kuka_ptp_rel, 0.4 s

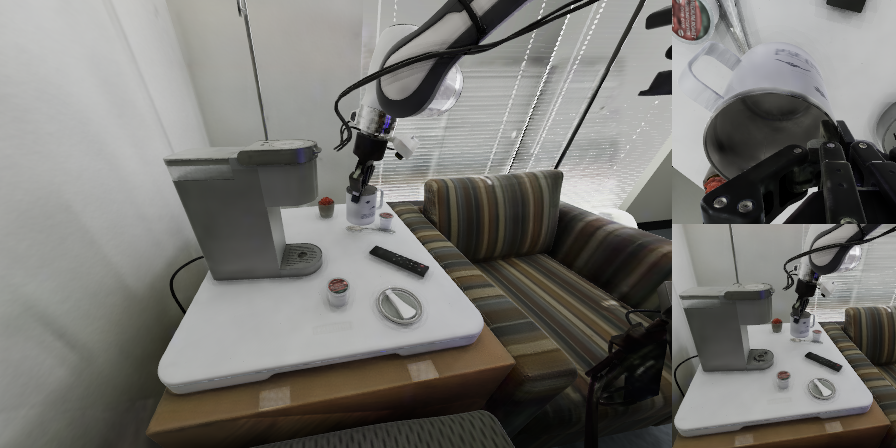R joints -18 49 21 -88 -14 144 -18, 757 16 146, 19 10 -98, -38 92 2, 5. Camera 393 409 375, 65 -57 -50, -67 -75 -2

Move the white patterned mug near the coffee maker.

PTP_REL {A1 8.14, A2 -4.89, A3 -4.77, A4 -7.99, A5 -0.16, A6 4.64, A7 15.61}
GRIP(0.4)
